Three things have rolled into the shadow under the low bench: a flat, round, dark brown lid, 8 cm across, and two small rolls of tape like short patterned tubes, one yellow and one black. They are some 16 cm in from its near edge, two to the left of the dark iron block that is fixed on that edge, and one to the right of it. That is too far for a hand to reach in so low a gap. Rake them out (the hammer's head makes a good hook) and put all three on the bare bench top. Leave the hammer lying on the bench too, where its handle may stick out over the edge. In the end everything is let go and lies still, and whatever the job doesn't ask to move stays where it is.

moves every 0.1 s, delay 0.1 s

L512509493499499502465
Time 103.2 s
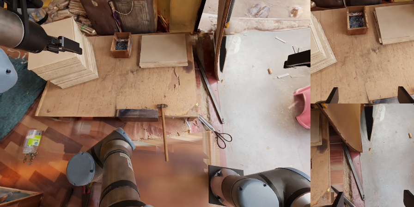C567 R601587309509589546599498484088 L423587335510588547599498483088

L523517486498499503465
L543531475496498503465
L558542466495497503490
L570551459494496502478
L577556454494495502494
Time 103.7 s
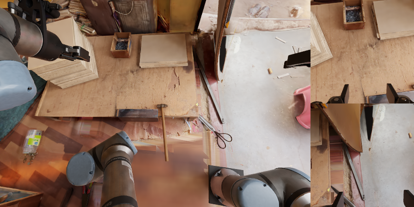C567 R601587309509589546599498484088 L431593330507589544599499485056

L581559452493495501500
L582560450493495501500
L583560450493495501500
L583561449493495501500
L581562448493495501500
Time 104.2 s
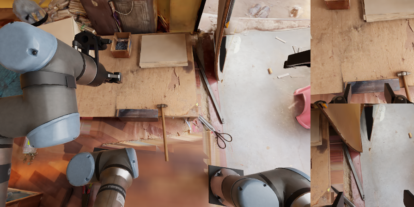C567 R601587309509589546599498484088 L458612314504593537600500490053

L579563446493496501500
L575566443493496501500
L572568440492496501500
L566570436492495501500
L561572433492495501500
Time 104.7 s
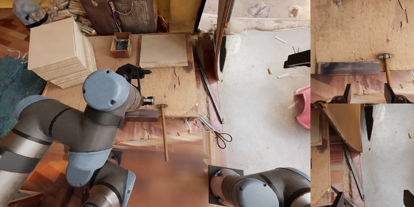C567 R601587309509589546599498484088 L479629300502595530600500494053

L554574429492495500500
L548576426493495500500
L540577423493495500500
L534578422493495500500
L527579420493496500500
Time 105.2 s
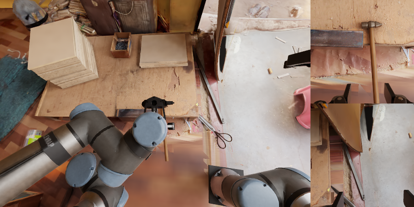C567 R601587309509589546599498484088 L495651279500597522600500500053

L522579419493496500500
L516571426494496500500
L511562434494497500500
L507544453496498500500
L503528470497498500500
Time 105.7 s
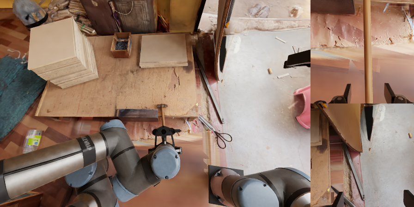C567 R601587309509589546599498484088 L501673256500599516600500504053

L502516483
L501508492
L500504496
L500502498
hold
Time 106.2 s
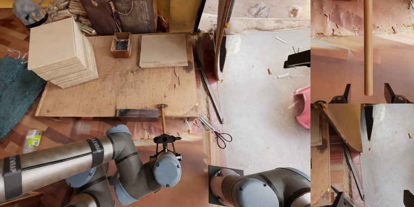C567 R601587309509589546599498484088 L502679251499599514600500505053

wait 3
L501509502
L501519503
L502532504
L502541504
L502544504
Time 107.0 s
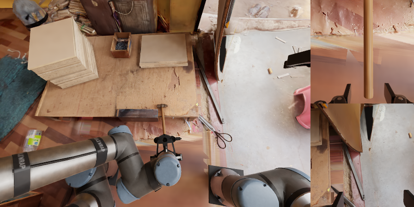C567 R601587309509589546599498484088 L502683251499599514600500505053

L502544504
L501533503500500500460
L501523502500500500460
L500513502500500500460
L500507501
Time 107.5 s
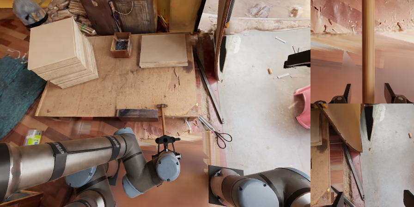C567 R601587309509589546599498484088 L503694252499599514600500505040

L500503501500500500460
L500502501500500500476
L500501500500501500482
L500500500500501500482
L501485502500500500482
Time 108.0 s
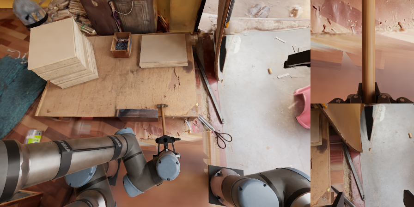C567 R601587309509589546599498484088 L503695252499599514600500505018

L503470505
L505445509
L508424513499500500490
L509409517
L510400521
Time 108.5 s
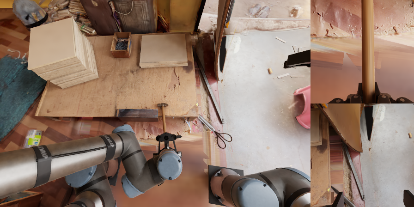C567 R601587309509589546599498484088 L504685254499599513600500505018

L510398529498500500490
L510397535
L510400544
L510403550
L508406556499500500490
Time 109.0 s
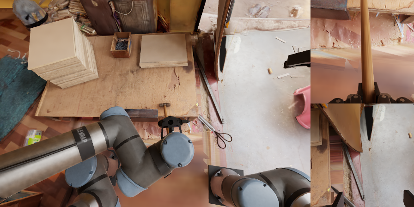C567 R601587309509589546599498484088 L508656263499599512600501505019

L507409560
L504420556
L503431551
L501452536
L500469523
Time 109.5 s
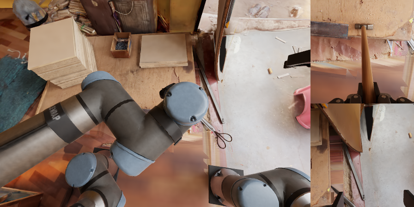C567 R601587309509589546599498484088 L510631280499599511600501505019

L500482513
L500490506
L500495503
L500497501
hold
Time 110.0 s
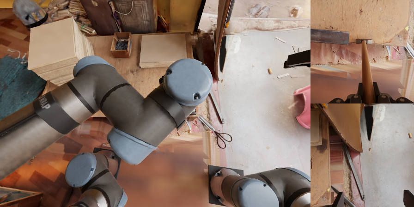C567 R601587309509589546599498484088 L510625284499599511600501505018

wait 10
L506502488500507499490
L513504476500514499490
L518520466500520499490
L521534459500523500490
L517554467500519500490
